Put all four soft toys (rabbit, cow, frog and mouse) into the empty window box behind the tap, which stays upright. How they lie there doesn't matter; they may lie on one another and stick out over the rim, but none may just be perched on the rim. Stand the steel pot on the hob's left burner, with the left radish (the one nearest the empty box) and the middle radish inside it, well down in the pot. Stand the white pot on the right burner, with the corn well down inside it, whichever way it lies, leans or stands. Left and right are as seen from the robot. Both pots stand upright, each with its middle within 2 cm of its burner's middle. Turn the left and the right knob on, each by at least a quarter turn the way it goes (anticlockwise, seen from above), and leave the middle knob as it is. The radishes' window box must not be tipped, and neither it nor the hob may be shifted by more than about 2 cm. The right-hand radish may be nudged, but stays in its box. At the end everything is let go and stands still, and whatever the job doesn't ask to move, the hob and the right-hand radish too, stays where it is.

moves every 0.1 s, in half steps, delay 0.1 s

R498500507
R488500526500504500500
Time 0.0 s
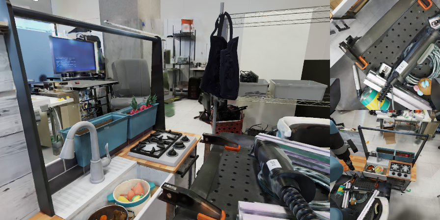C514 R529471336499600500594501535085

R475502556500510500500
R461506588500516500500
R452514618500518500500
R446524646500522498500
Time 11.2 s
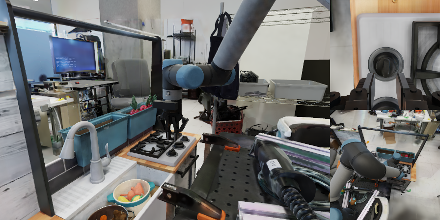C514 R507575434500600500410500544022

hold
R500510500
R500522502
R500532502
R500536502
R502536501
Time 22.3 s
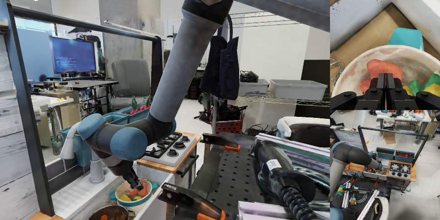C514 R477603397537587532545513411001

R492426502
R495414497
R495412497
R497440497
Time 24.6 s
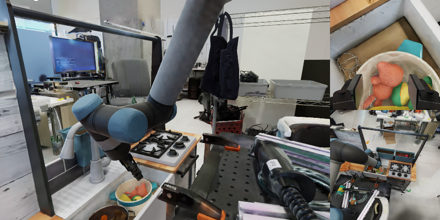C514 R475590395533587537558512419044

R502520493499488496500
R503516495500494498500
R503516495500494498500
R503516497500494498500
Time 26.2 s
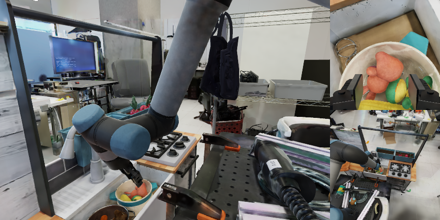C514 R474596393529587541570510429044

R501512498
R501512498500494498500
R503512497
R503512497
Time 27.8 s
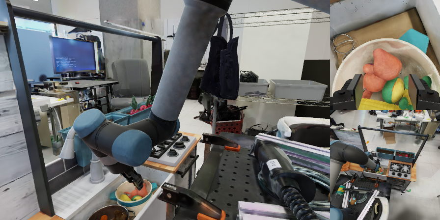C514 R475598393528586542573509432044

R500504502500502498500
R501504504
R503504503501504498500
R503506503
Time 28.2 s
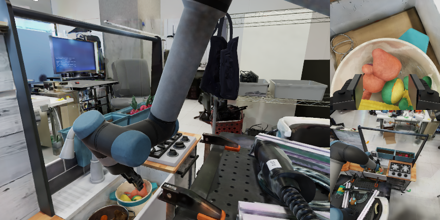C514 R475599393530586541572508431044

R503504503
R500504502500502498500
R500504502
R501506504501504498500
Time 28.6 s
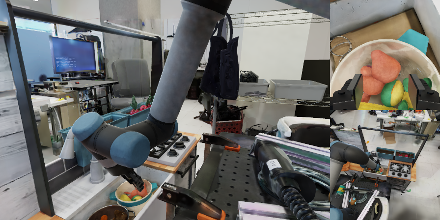C514 R475600393532585541571507430044

R500504502
R501504504
R502504501500502498500
R502504501
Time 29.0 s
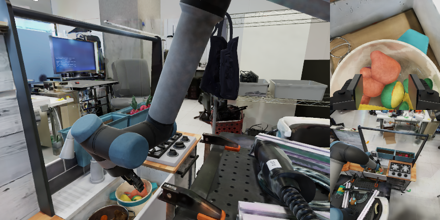C514 R475601394533585541570507429044

R500504502501504498500
R501504504
R501506504501504498500
R502506501
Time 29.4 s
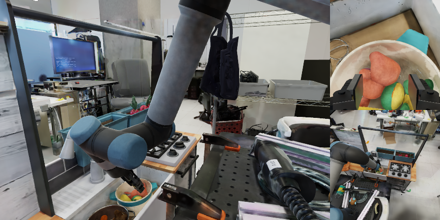C514 R476602394535584541569507428044

R502506501501502496500
R502504501
R503504503501502498500
R502504501500504498500
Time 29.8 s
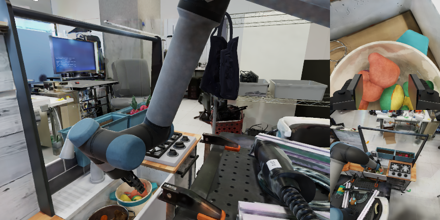C514 R476603394537583541569506428044

R503504503
R501504504
R501506504
R501506504
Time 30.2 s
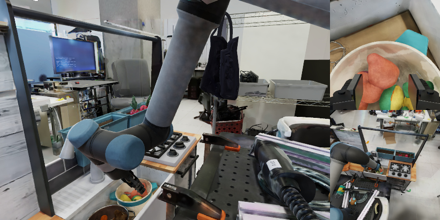C514 R476603394538583541568505427044

R503504503
R503504505
R503504505
R503506505
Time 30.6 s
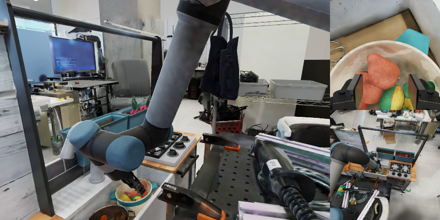C514 R477604395538583541568505427044

R503504503
R503504505
R503504505
R503506505
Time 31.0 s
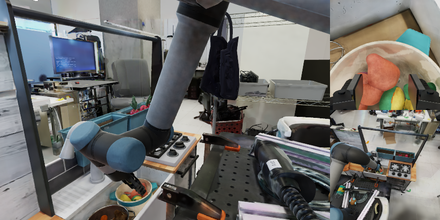C514 R477605395538583541568505427044

R503504503
R503504505
R503504505
R503506505
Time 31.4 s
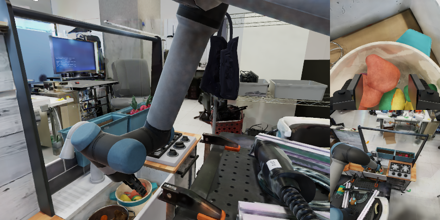C514 R477606395538583541568505427044

R503504505
R503504505
R503504505
R503504505
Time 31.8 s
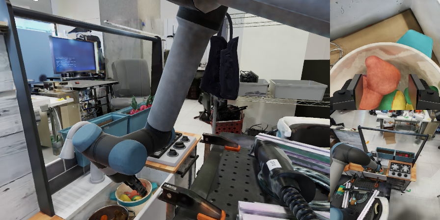C514 R478607396538583541568505427044

R503504505
R503504505
R503504505
R501504506
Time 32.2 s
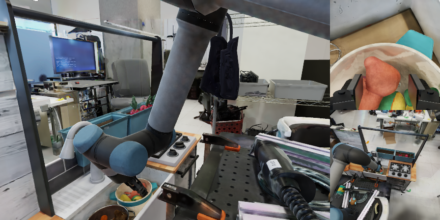C514 R478608396538583541568505427044

R501504504
R503504503
R503502503
R503502505500502500495
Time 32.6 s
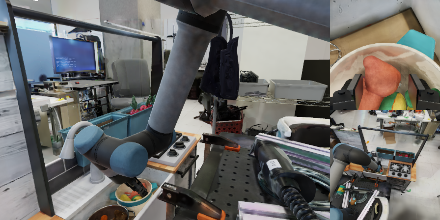C514 R478608397538583541568505427044

R503504503500502500495
R505506503500500500495
R505506503
R505504503
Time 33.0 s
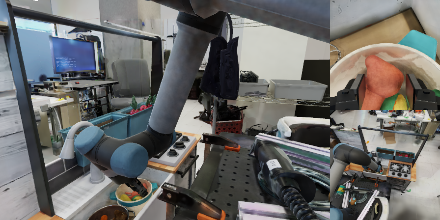C514 R479609397538583541568505427039

R505506503
R505506503
R507506504
R505504505
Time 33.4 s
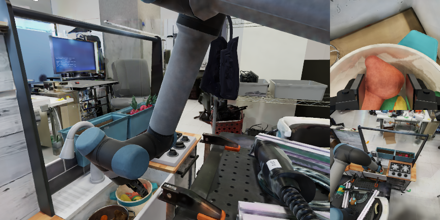C514 R479610397538583541568505427039

R505504503
R504504501
R504502501
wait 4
R500500500500500500461
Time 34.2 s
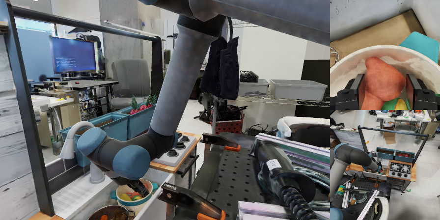C514 R480610398538583541568505427039

R500500500500500500461
R500500500500500500461
R500500500500500500476
R500500500500500500476
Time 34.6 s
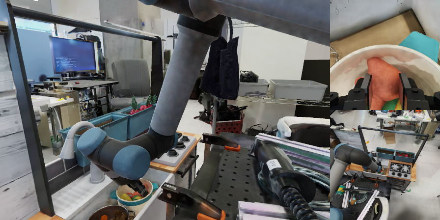C514 R480610398538583541568505427024

R500500500500500500476
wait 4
R500490500
R502480500
R502472500
R499468502
R495458503
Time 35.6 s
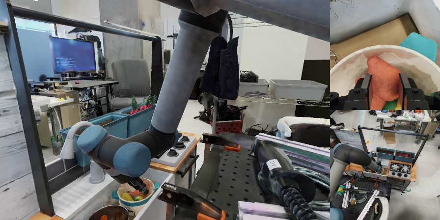C514 R480608397538583540568505427024

R493448504
R492434502
R492424500
R491416498
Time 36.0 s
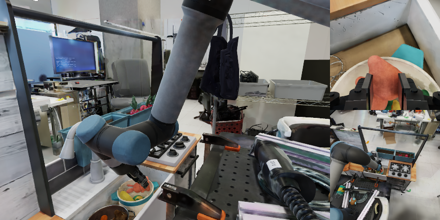C514 R480600397538583540568504426023

R489414499
R491440498
R492468500
R494490500
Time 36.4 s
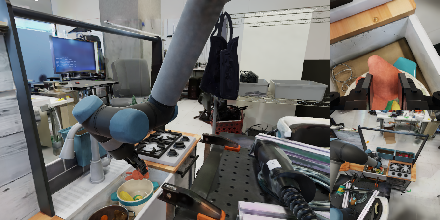C514 R480588397538583540568504426023

R494492500
R494492500
R494492500
R494494501
R496496501
R496496501
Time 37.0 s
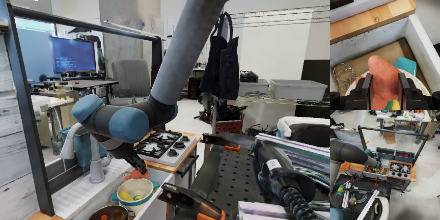C514 R479588397538583541568505427022

hold
hold
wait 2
R495484503500508506490
R489466505497516511490
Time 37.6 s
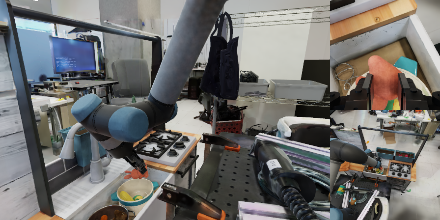C514 R479587397538583540567505426022

R479442507493528520490
R475432508489534523490
R472424511490536527490
R474424513490536525490
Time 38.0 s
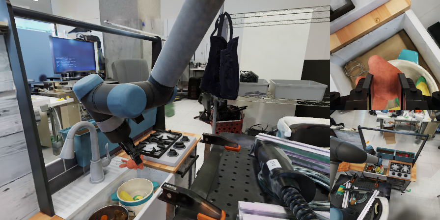C514 R475576398532590529551509414022

R472424513490536527490
R474424513490538525490
R472424513490536527490
R474424513490536525490
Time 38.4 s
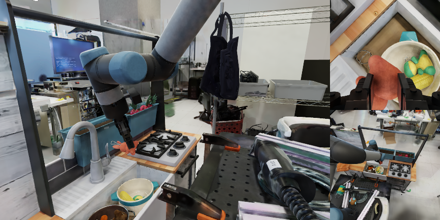C514 R470563399523596518531510405022

R472424513490536527490
R474424513490536525490
R472424513490536527490
R472424513490536525490
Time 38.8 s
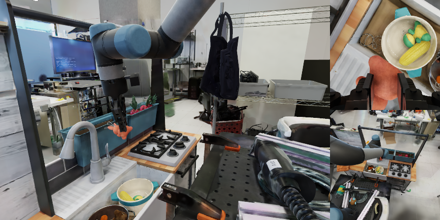C514 R465550401510599508508507401022

R470432514490538525490
R468440512490536525490
R468460510491532523490
R469474508493526520490
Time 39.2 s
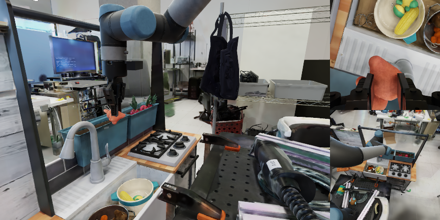C514 R459538403495600501484500401021

R481490507497516511490
R481498507497514511490
R477504506497516511490
R469510506495520514490
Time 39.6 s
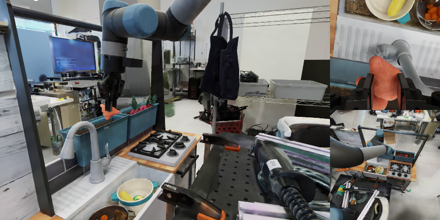C514 R454535403485599499472495404021

R470514505495518512490
R472520505494516510490
R472522505494514510490
R472524505496514509490
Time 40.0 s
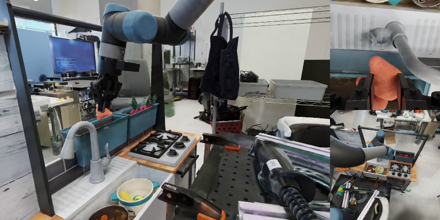C514 R448537404478597498463490408021

R472524503497514511490
R474524503497516511490
R473524501494516510490
R473526501494514510490
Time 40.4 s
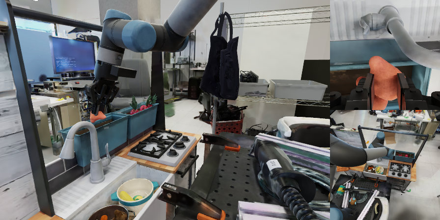C514 R444539405471596499456486411021

R473528501494514510490
R473528501496514509490
R473528501494516510490
R473526499494514510490
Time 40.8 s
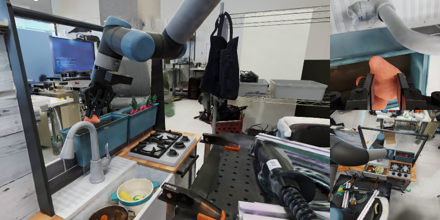C514 R438543405464593499448479417021

R473526501494514510490
R476528502496512509490
R476530502496512509490
R482534501497508505490
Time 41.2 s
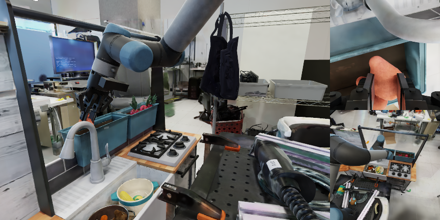C514 R434546405459591500444474421021

R486538502
R492540502
R495538503
R498528500500500500540
